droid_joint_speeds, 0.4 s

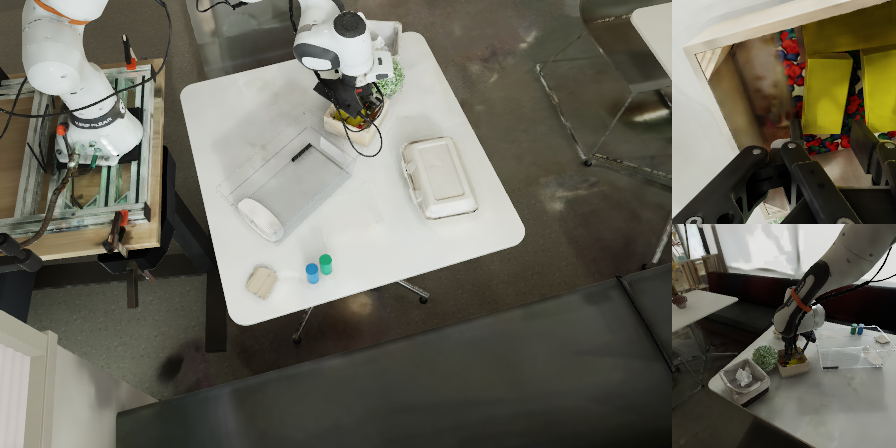R joints 8 42 -6 -106 25 154 -59, 662 31 41, 13 12 -98, -65 76 1, 40. Camera 497 -901 1200, 4 45 -89, 99 -12 -2

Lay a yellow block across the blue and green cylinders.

[-0.01, -0.01, 0.02, -0.04, 0.00, 0.02, -0.01, 0.53]
